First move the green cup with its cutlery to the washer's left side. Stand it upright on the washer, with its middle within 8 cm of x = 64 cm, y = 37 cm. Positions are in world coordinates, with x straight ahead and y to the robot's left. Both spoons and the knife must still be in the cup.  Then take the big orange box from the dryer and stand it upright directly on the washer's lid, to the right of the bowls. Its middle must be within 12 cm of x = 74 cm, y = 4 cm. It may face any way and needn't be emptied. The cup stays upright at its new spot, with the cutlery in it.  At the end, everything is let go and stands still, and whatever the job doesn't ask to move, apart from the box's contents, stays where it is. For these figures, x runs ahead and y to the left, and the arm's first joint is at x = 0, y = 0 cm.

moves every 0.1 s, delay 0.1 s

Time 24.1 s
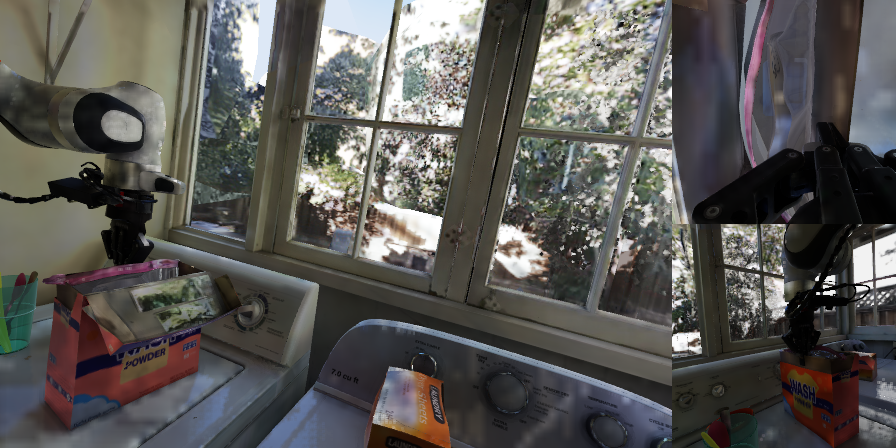C506 R406563401500600500412500548004e376475287

R499503502500499500513
R499501502500499500522
R498497499499499501513
R498487498499500501511
R498479498
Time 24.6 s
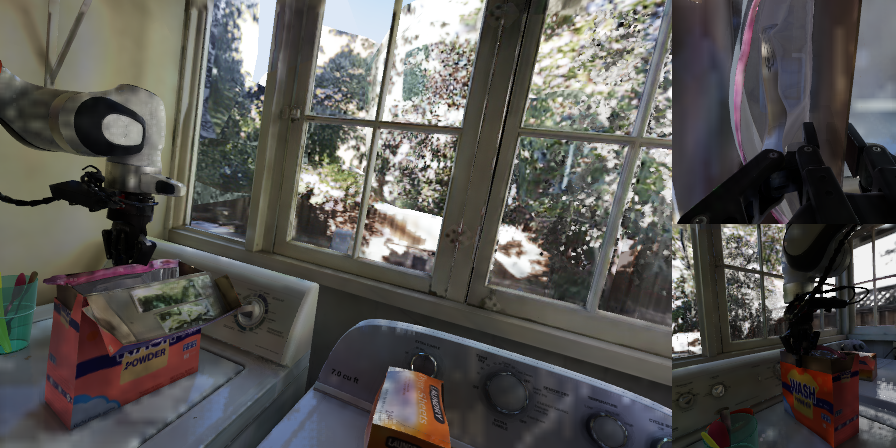C506 R407563403501600501412500548028e376476287

R498465496
R497453493
R492440483497499501500
R487431475497499501500
R481440464496499501500
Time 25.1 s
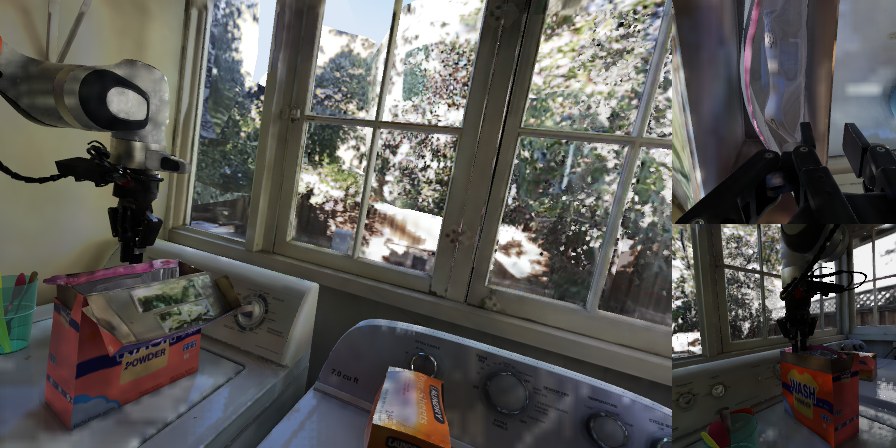C506 R407551404501600503412500548028e375475286

R477451456496499501500
R479469457496500501500
R481483459496500502500
R485493466496500502500
R488498472496500502500
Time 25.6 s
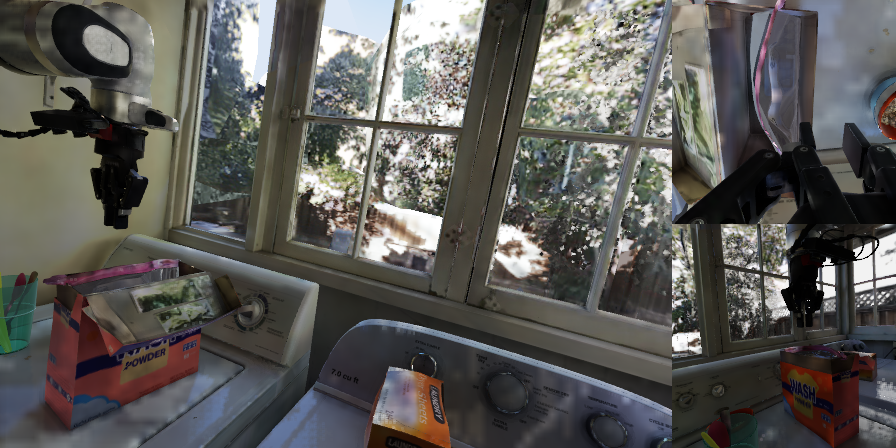C506 R403535396502600503412500547028e372468278

R490500477496500502500
R491500481496500502500
R491499483497500502500
R491498483497500502500
R492497485497500502500
